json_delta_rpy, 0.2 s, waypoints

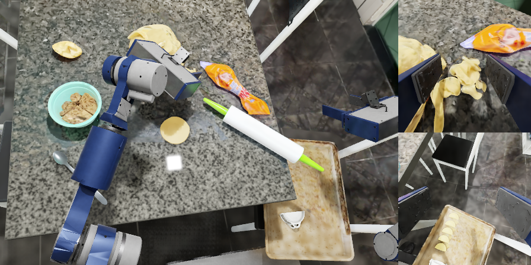R 561 -291 62, 63 16 -76, 25 -97 0, 84. L 711 100 45, 45 -54 -71, -78 -63 -1, 56. Camera 290 222 695, 34 -18 -92, -15 -98 13

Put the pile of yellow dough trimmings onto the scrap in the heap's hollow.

{"right": {"position": {"x": 1.1, "y": -0.9, "z": 1.7}, "rotation": {"roll": -0.1, "pitch": -0.2, "yaw": -0.2}, "grip": 0.97}, "left": {"position": {"x": 0.3, "y": -2.0, "z": -4.4}, "rotation": {"roll": 0.0, "pitch": -0.2, "yaw": -0.5}}}
